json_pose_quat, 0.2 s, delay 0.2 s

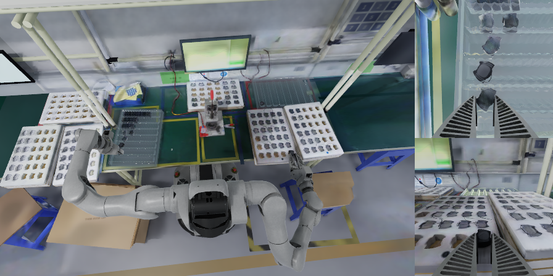R 302 -552 59, 96 -3 -29, -3 -100 1, 25. L 415 543 41, 20 -2 -98, -9 -100 0, 31. Camera -167 9 1290, 46 -3 -89, -8 -100 -1
{"right": {"position": [0.302, -0.552, 0.059], "rotation": [0.013, 0.802, -0.011, 0.597], "gripper": 0.025}, "left": {"position": [0.415, 0.543, 0.041], "rotation": [0.005, 0.994, -0.044, 0.100], "gripper": 0.031}}

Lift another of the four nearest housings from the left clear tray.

{"right": {"gripper": 0.020}, "left": {"position": [0.415, 0.542, 0.043], "gripper": 0.021}}
